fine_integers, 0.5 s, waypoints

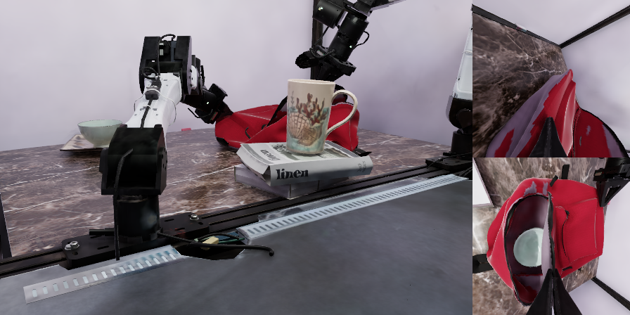R 290 -190 172, 44 21 -88, 90 -2 44, 4. L 538 -61 87, 28 -88 -38, -33 -46 82, 0. Camera -552 563 269, 83 -49 -25, -51 -86 -1
28979,-19040,17167,20071,20706,6935,394,53822,-6050,8687,19848,-1680,5075,0

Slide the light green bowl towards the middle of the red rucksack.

28164,-19305,16551,20480,20942,6378,0,53706,-5801,8170,20123,-1507,4986,0
